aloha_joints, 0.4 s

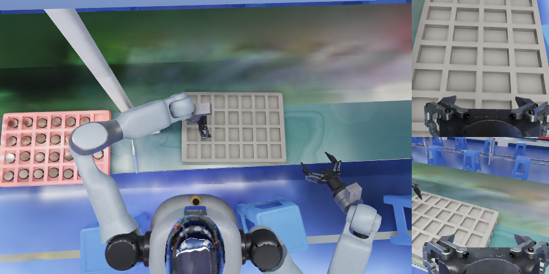R joints -128 52 109 121 50 -33 -51, 301 -463 269, 77 29 -56, 36 -93 2, 103. L joints 141 68 -93 -87 -69 35 33, 472 -77 91, -3 -42 -91, -100 -1 3, 103. Camera 145 1 1429, 20 -4 -98, -1 -100 4
[2.466, 1.190, -1.627, -1.510, -1.202, 0.616, 0.574, 1.00, -2.232, 0.904, 1.906, 2.119, 0.880, -0.580, -0.891, 1.00]

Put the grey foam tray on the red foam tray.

[2.498, 1.448, -1.602, -1.343, -1.324, 0.625, 0.475, 1.00, -2.232, 0.904, 1.906, 2.119, 0.880, -0.580, -0.891, 1.00]
